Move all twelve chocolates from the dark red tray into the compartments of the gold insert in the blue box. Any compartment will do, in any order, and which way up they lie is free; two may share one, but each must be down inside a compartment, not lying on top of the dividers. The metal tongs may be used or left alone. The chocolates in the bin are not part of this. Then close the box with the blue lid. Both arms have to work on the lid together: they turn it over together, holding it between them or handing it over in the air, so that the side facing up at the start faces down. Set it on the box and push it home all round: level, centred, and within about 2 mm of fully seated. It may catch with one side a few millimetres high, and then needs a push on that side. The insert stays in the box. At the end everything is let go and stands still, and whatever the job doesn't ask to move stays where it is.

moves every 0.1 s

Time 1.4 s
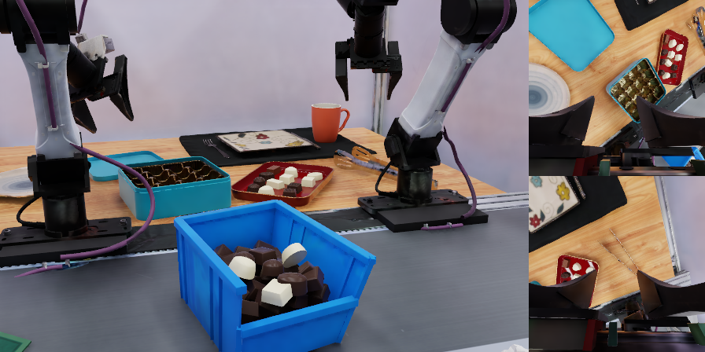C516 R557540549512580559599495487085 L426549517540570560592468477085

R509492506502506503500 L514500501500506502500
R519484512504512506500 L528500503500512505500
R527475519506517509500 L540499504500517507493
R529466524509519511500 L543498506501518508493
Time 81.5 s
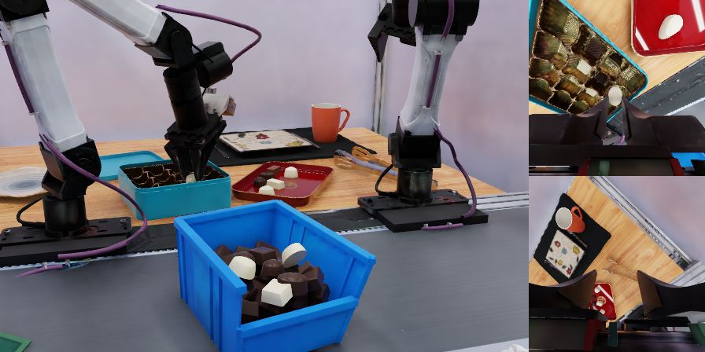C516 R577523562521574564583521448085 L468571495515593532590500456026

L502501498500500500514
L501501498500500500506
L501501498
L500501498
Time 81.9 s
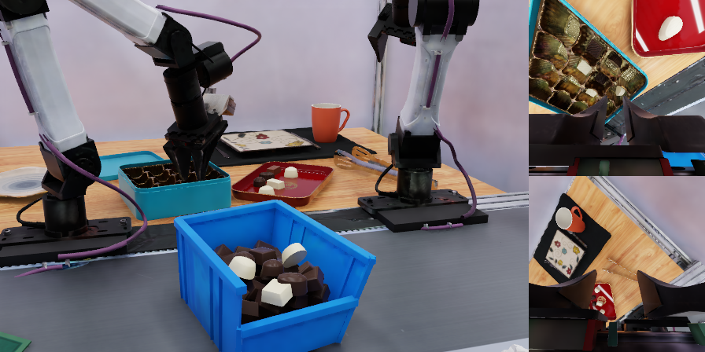C516 R577523562521574564583521448085 L468571495515593532590500457032

hold
hold
hold
L503488501500502500500
L506476503500505500500
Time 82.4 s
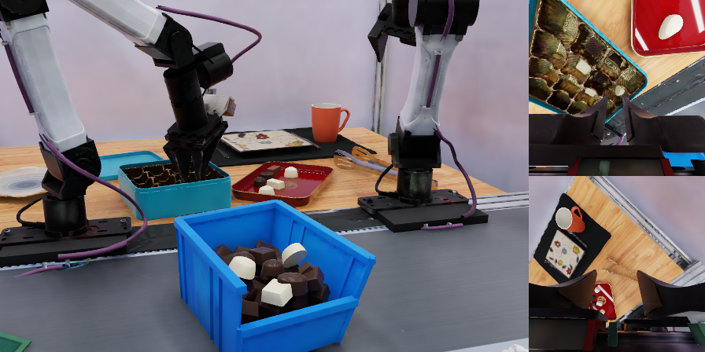C516 R577523562521574564583521448085 L468571495515594532590500457031

L517468507500512500504
L529462512501519500500
L538474514500525500506
L541488512498527502500
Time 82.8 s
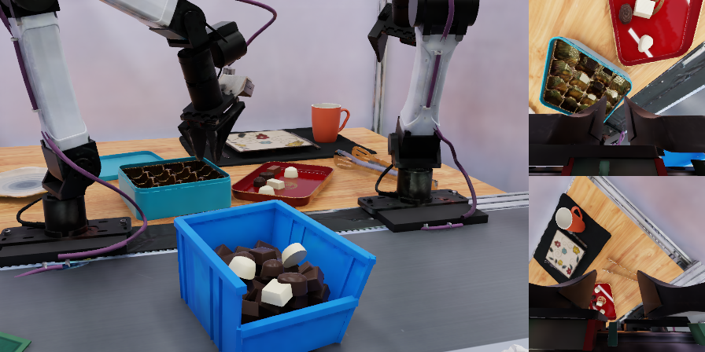C516 R577523562521574564583521448085 L477563500520593532584501445036

L530496507497522502500
L533497509498523500500
L537494512499524498500
L535491512500521497500
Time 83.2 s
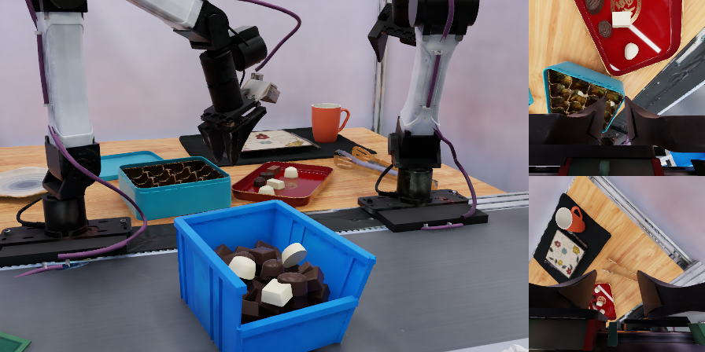C516 R577523562521574564583521448085 L485565503522594526572502431037

L538499512500523497507
L537505511500524497507
L533503510500520496505
L531506510500519495500
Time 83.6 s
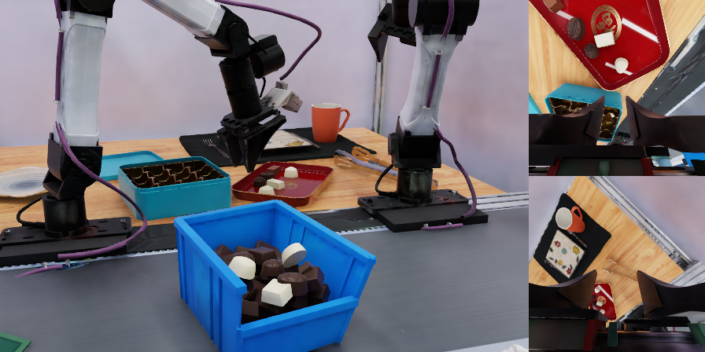C516 R577523562521574564583521448085 L492569505524595520559502420043

L527506508501518495500
L527506508501517494500
L526506508501516494500
L524503507501512494500
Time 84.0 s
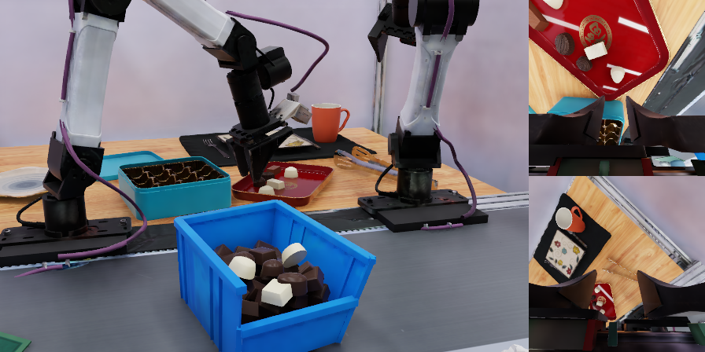C516 R577523562521574564583521448085 L495574507525595517551502414043

L522499507501509494500
L521497507501507494500
L520497506501506494500
L520498506500505494500
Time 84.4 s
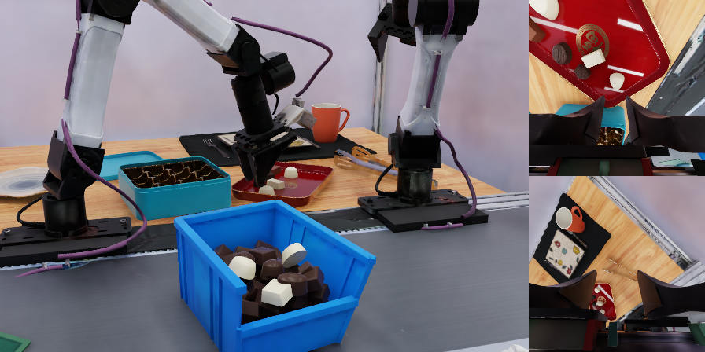C516 R577523562521574564583521448085 L498577508527595516547502412043

L519498505500505495500
L518497505500504495500
L516494504500504495500
L515491504500504495500
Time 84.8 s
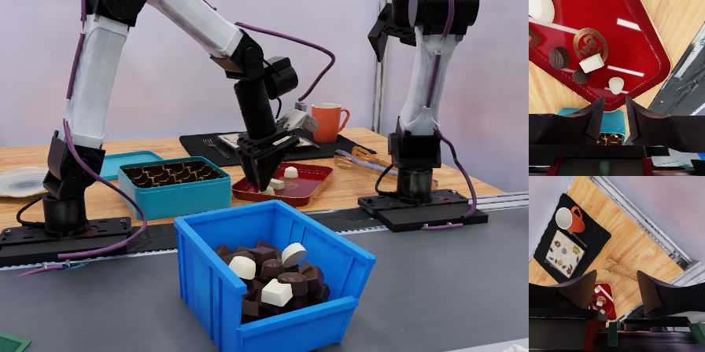C516 R577523562521574564583521448085 L499579508527595516547502412043

L515490503500504495500
L514491503500504495500
L513492502500504495500
L510493502500503496500
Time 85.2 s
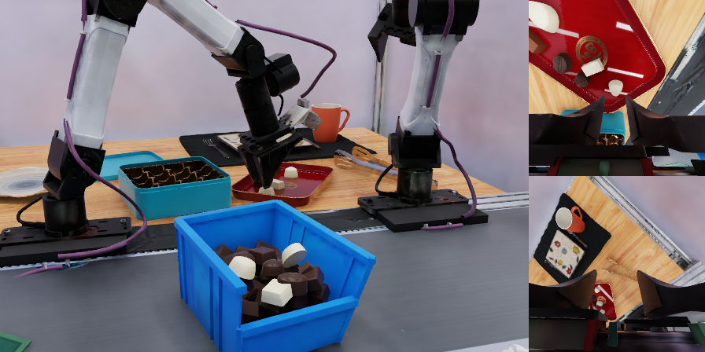C516 R577523562521574564583521448085 L501577509530594516545501411043

L507495501500503497500
L504498500
hold
hold
